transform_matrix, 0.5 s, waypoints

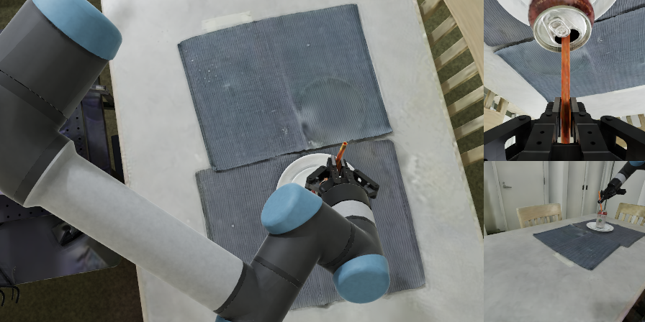R 647 -201 207, 16 69 -71, -96 28 5, 8. Camera 439 -363 1132, 4 21 -98, 98 -18 0
matrix: -0.233 -0.959 0.159 0.647 -0.668 0.277 0.691 -0.201 -0.707 0.054 -0.705 0.207; gripper: 0.008

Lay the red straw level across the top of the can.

matrix: -0.254 -0.959 0.125 0.661 -0.780 0.280 0.560 -0.167 -0.572 0.045 -0.819 0.310; gripper: 0.000
